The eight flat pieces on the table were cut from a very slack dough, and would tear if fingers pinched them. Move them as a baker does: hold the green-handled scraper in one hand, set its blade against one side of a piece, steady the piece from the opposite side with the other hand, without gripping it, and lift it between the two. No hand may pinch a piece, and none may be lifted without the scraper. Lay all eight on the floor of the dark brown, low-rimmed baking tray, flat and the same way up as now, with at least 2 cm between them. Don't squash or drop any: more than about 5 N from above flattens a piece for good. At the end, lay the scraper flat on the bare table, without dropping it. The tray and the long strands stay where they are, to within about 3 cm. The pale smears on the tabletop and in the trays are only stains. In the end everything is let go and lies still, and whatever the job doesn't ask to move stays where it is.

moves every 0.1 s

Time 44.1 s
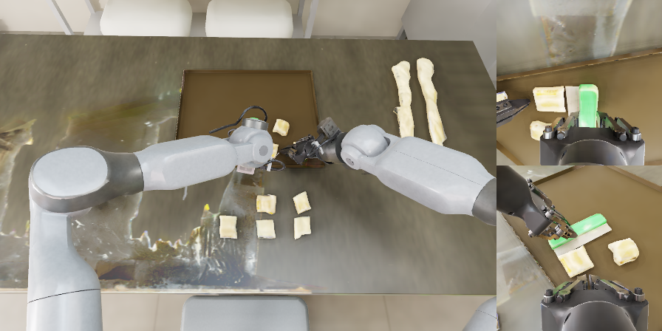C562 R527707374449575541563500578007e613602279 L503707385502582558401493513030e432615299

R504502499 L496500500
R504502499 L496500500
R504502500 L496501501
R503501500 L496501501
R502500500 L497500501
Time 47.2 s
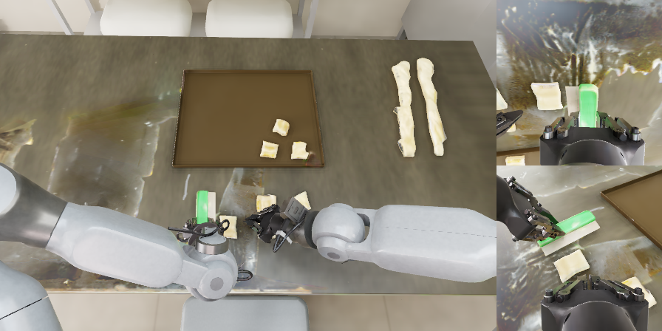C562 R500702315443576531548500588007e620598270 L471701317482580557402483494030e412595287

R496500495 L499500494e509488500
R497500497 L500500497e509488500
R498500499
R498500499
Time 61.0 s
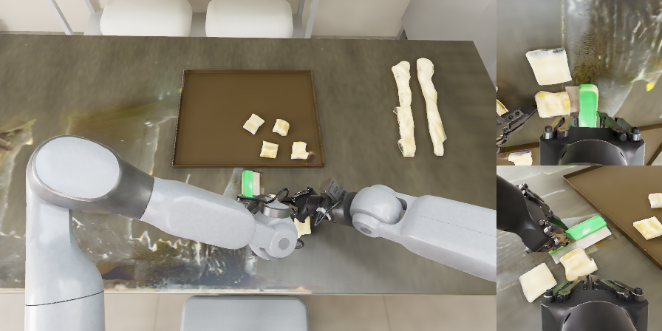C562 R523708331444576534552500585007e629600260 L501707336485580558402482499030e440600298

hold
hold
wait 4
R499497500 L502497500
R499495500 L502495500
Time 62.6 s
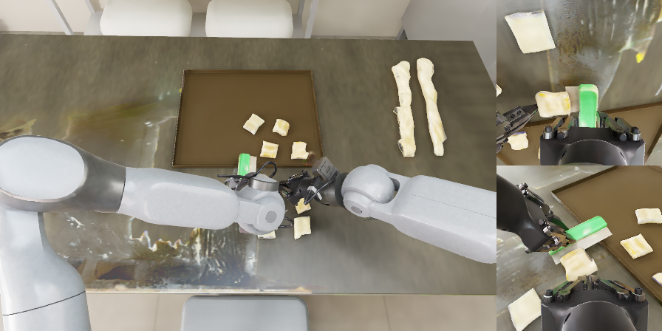C562 R519700340446576536556500583007e624596265 L498700346489581558401484504030e431596295

R477498540501504500500 L481500544500504497490
R476498542501505500500 L480499545500504497490
R475498542501505500500 L479499546500504497490
R475499543501504500500 L479500546500505497490e479509495
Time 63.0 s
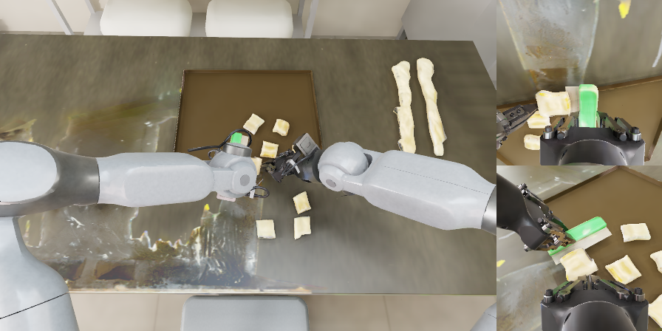C562 R510700359450576541564500577007e612596278 L490700367498581558402488513030e421597292

R478499538501504500500 L482500541500504497490e483510496
R481500532500504500500 L484501534499503497490
R485500525 L488501527500503497490
R487501521501502500500 L490502522
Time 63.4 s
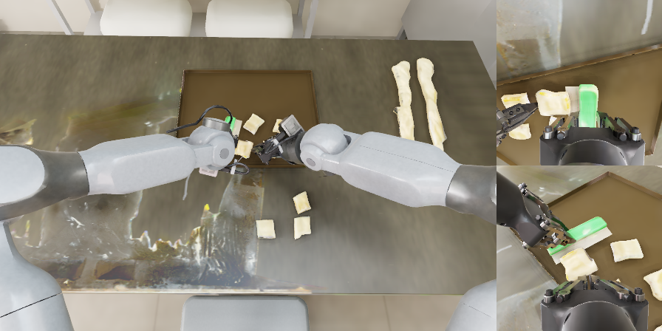C562 R504700372452576544568500574007e602598285 L484700381504581558402492519030e417600291

R490506513 L494507513499501499490
R492510508 L496511508
R496512503 L499513503
R497513500 L501514500
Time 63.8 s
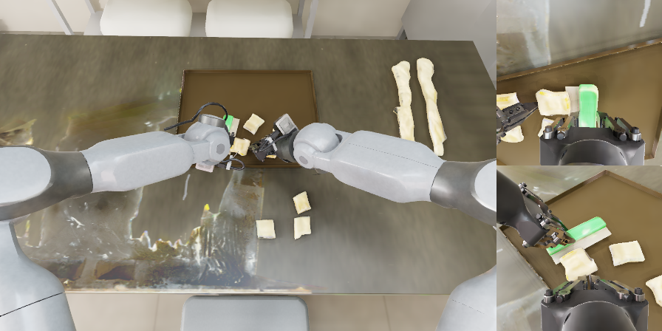C562 R503704375453576545569500573007e599601288 L482704384505582558402492519030e417603292

R499511499 L501511499
R499508499 L500509499
R501504499 L498505500
R502503499 L496503500
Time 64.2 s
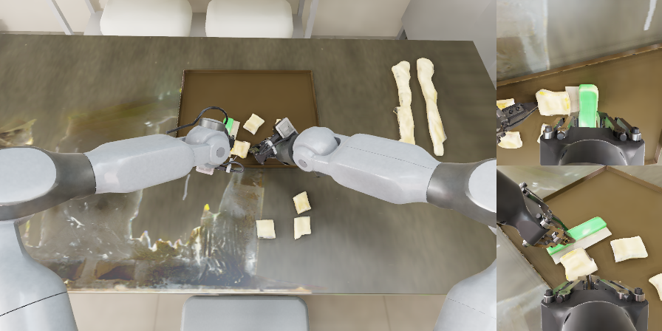C562 R503707375453576545569500573007e599602289 L482707384505582558402492520030e417604293

R505501498 L490502502
R509501497 L484501503
R508501499 L486501502
R507500502 L491500502
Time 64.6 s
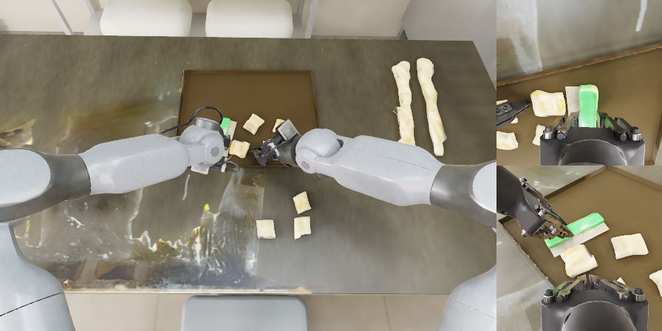C562 R504708373452576544568500573007e600602288 L480708385506582557402493520030e415604292

R505499502 L495500501
R505499502 L495500501
R504500502 L495500501
R504500502 L495500501
R504500502 L495499501
R503500502 L496499501
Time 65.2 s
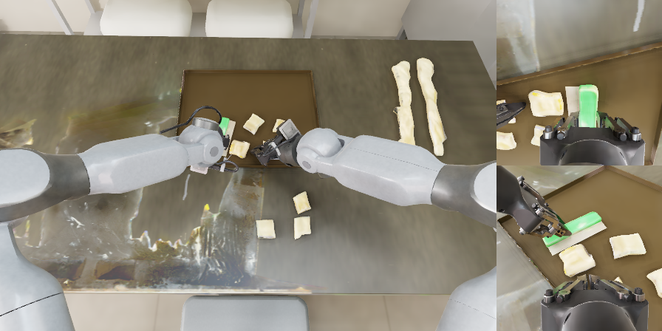C562 R504707374452576545568500573007e600602288 L479708385505582557402493520030e415604292

hold
hold
hold
R500495500 L501496499
R500491500 L502491499
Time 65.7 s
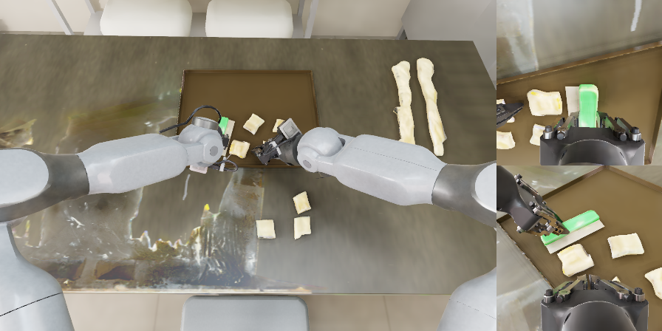C562 R505707374453576545568499573007e601602288 L478707385505582558402492519030e415604291

R499485499 L505486499
R498483498 L506484498
R499485495 L506487493
R501489491 L506491489500499500490
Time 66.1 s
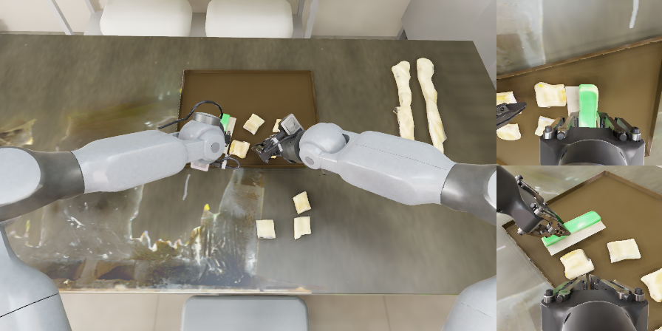C562 R505701373453576545568499573007e603599285 L480701383504582558402492519030e415601290

R505494481500499501500 L507496478500498500490
R508497474500498502500 L511498469500497500490
R514500464501497502500 L514501455500496501490
R517500457501497502500 L517500448500496501490
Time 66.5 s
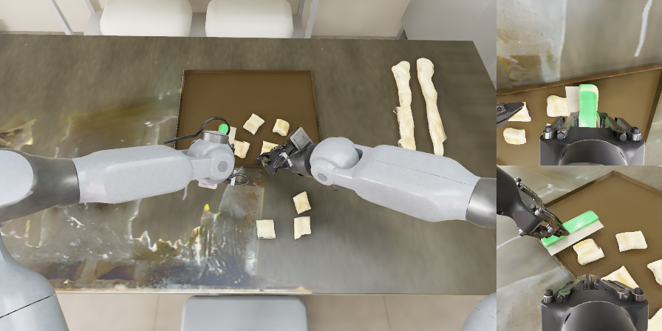C562 R509700361449574544565500576007e611598279 L482700370499581559401491511030e414599290

R517500452500498502500 L520501442499496501490
R517499453501498502500 L520501442499496501490
R517499452501497502500 L520501442499496501490
R518500451501497502500 L519501442500496501490
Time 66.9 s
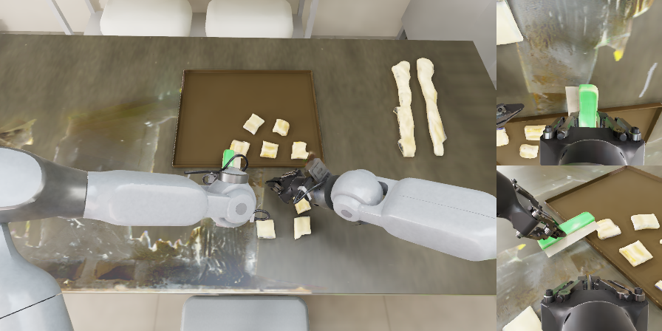C562 R516701341446573542561500579007e624599266 L487700347492581558401489502030e419598291

R517500452501497502500e535516459 L519502442500496501490
R516501452501498502500e534520455 L518504440499496502490
R514501457500498503500 L516504446499496502490
R513501461500498503500 L515504453499497501490e536491506
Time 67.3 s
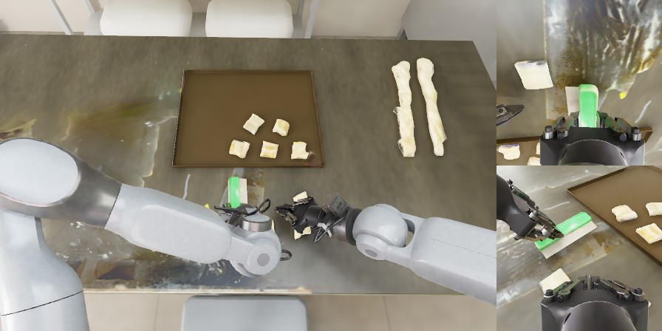C562 R522702323443571540557500582007e635605250 L493701325485581557401487493030e430597295

R511500471 L511503463499498500490e533488503
R508500475500500502500 L508500472500499501490
R504499484 L505501481
R502499490 L506501487500500500490
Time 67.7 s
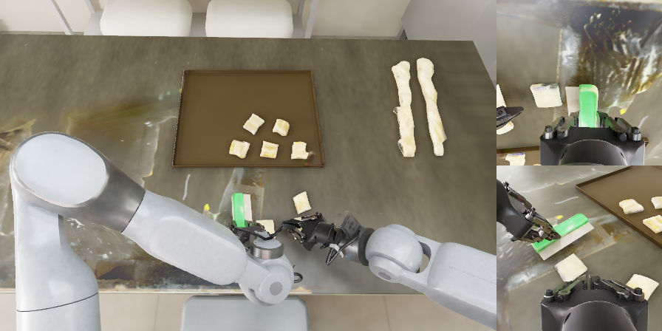C562 R525702314441570540557500582007e641610240 L496701315483581557401486491030e439594296

R501499496 L502501493e510495499
R500499498 L502502496e507495499
hold
hold
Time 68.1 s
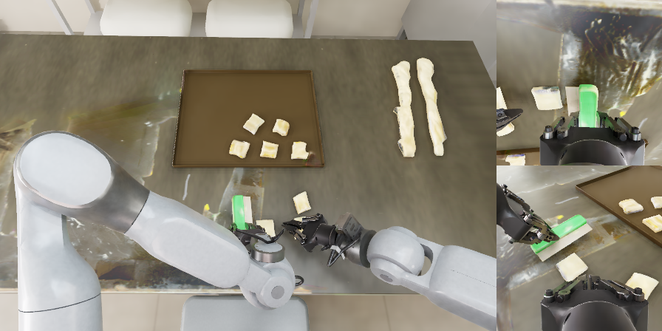C562 R525702314441570540557500582007e641611238 L496701314483581557401486490030e441593296

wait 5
R499504500 L500504500
R498507500 L501507500
R499512500 L502511500
R499515500 L502513501
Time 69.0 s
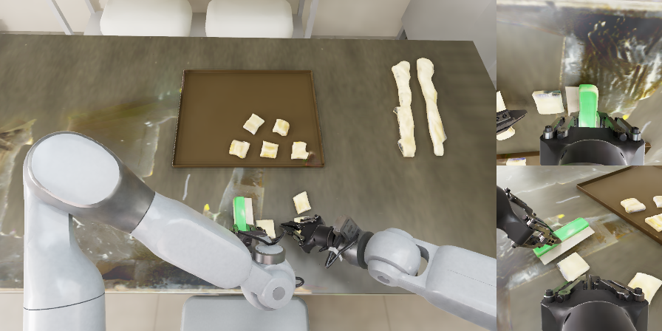C562 R524704314441569541557500582007e640610240 L497704314483581557401486491030e443594297

R498514500 L503512501
R497512500 L506510501
R497507500 L508505501
R497503500 L508502501
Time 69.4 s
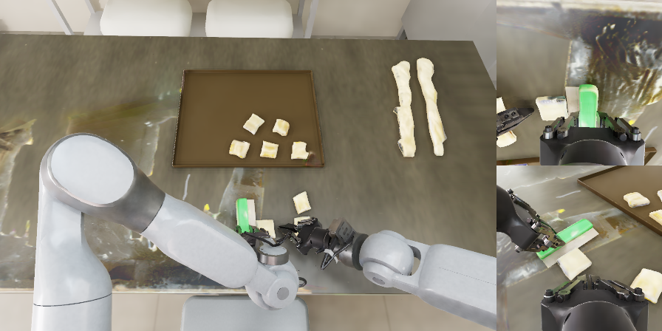C562 R523708313441570540557500582007e639610244 L499707314483581557401486491030e446597298

R496500501 L508500501
R496500500 L506500501
R496499500 L505500500
R497499500 L503500500
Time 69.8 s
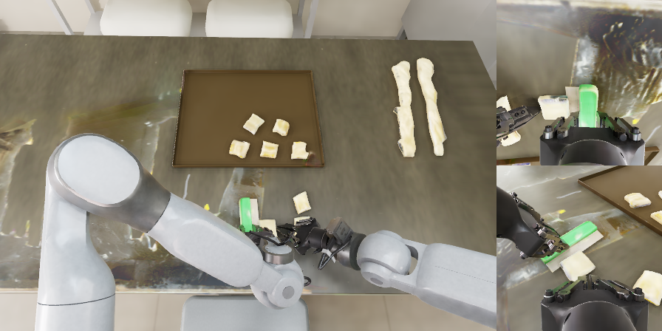C562 R522708313441570540557500582007e638609246 L501707315483580557401486490030e448597298

R498499501 L502500499
L502500499
L502500499
L502500499
L502500499
L502500500
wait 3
R499497500 L502497499
R499495500 L502494499
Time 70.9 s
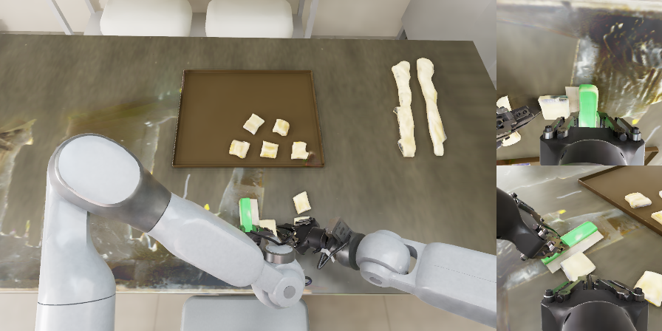C562 R522708313441570540557501582007e638609246 L501707314482581556402485490030e448597298

R499489500 L502489500
R499485501 L503485501
R497483505 L501484506
R496483509 L500485510
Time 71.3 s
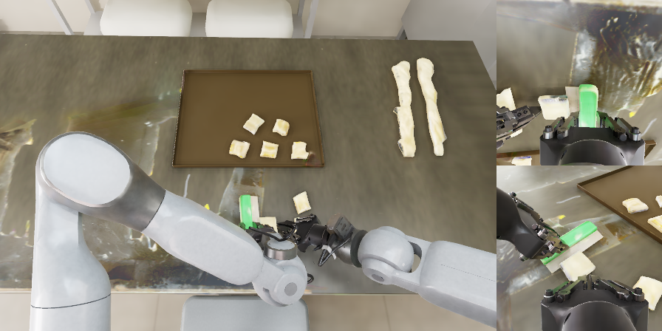C562 R522703314442571540557501582007e638608245 L501702315482581556402485490030e446594297

R494487517501501501500 L498488519500502499490
R493490524 L496492526e484488494
R490494533501502500500 L494496535501503499490e482490494
R488497538501503500500 L491498541501504499490
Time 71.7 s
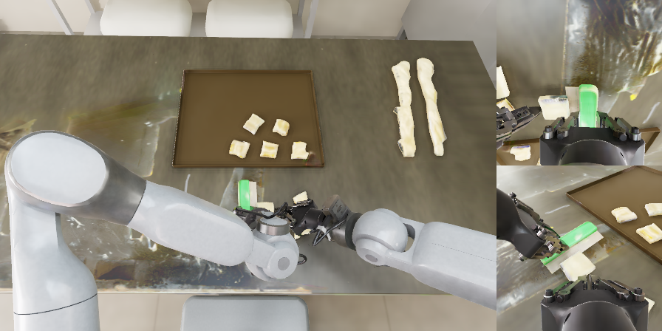C562 R520700325443570542560501580007e634604253 L499700327485581557401486495030e439591295

R487498542501503500500 L490499545500503498490
R486498545501503500500 L489499548500503498490
R486498546501503500500 L489499549501504499490
R486499545501503500500e478502531 L489499548501504499490
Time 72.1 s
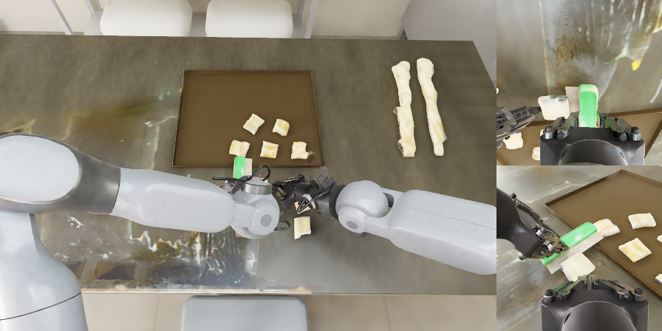C562 R515700343445570546565501576007e625602266 L495700346490581558401487501030e430592293

R486499545501503500500e478505529 L489499548500503499490e481512499
R485500546500503500500 L489499549500503498490e482515500
R486500545500503500500 L489501548500503498490
R486500545500503500500 L489500547500503499490
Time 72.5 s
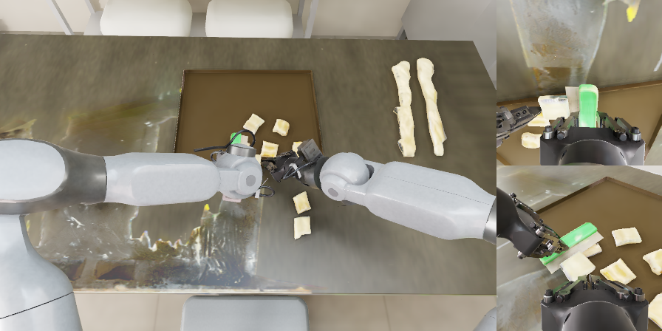C562 R511700362448570549569501572007e616603277 L490700366495581558401488507030e425596293

R485500544500504500500 L489500547500503499490
R485500545501504499500 L488500548500504498490
R485500544501503499500 L488500548500504498490e497514503
R485500545500503500500e472512522 L488500548500503499490e501516505
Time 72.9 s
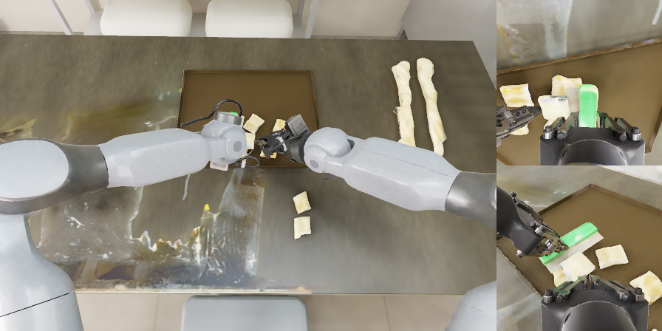C562 R507700378451570552573500568007e606604285 L487700384499581558401489513030e424600294

R485500545500504500500e471514521 L489500548500503498490
R485500545500504501500 L489500548500503499490
R485500544500503500500 L489500547500503499490
R486500545500504500500 L489500548500503499490
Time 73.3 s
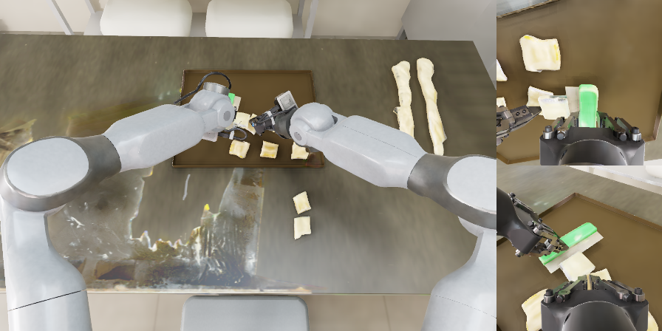C562 R503700397454570555577500564007e594609293 L483700403504581558402491519030e427605296

R486500540500503500500 L489500542500502499490
R487500535500503500500 L490500537500502499490
R489501527 L493501529
R491502521501501500500 L494502523500501500490
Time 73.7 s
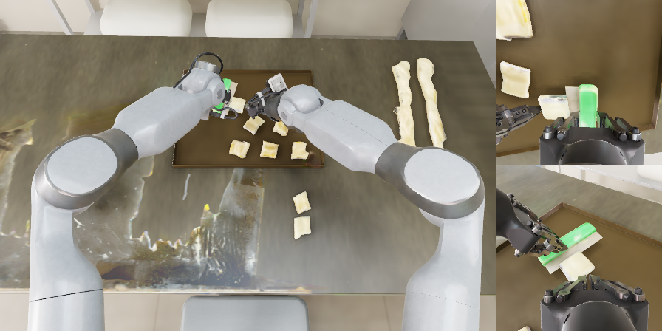C562 R499700412457570557580500560007e581614298 L479700420507581558403492523030e436611299

R494507513 L497507515
R494511507500501500500 L497511509
R496514502 L499514503
R497515500 L500514501
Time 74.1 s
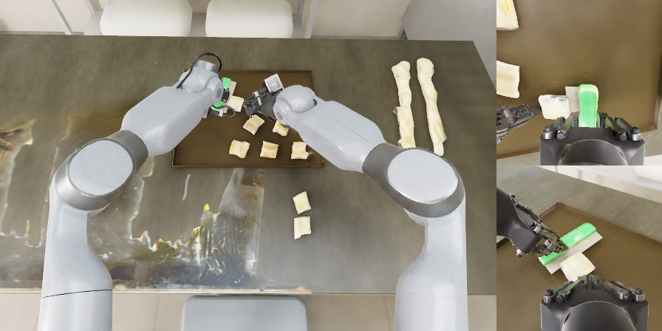C562 R498704416458570558581500558007e577617300 L478704423507581558403492523030e439616301

R499512499 L501511500
R500509499 L500509499
R501506498 L498505500
R502504498 L496503501
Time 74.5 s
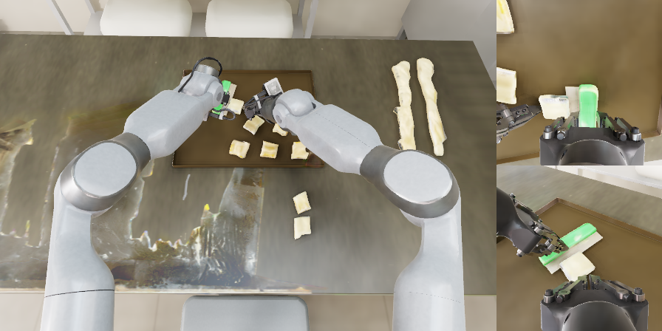C562 R498707415458570558581500558007e577619300 L478707423508581558403492524030e440617301

R506503498 L491502502
R510502497 L485501503
R509502497 L486500503
R507501500 L488500503
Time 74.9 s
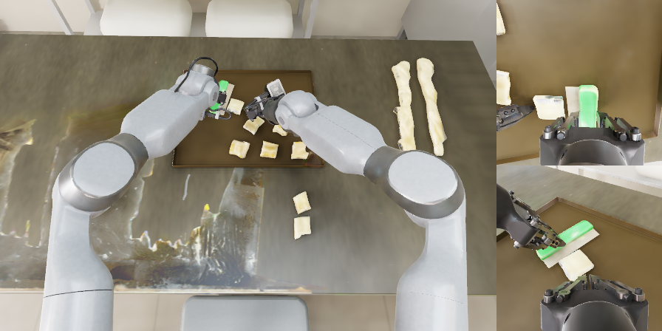C562 R499707415457569558581501559007e578619300 L476708424508581557403493524030e439618301

R505502500 L494500501
R505502500 L494500501
R505502500 L494499501
R505502500 L494499501
R504501500 L495499501
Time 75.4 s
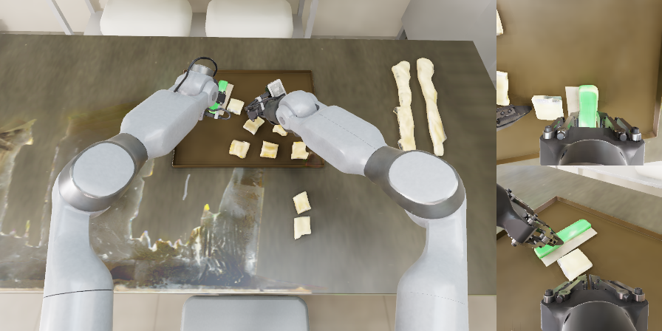C562 R499707415458570558581500559007e579619299 L475708424508581558403493524030e439618301

R502501500 L496499501
hold
hold
hold
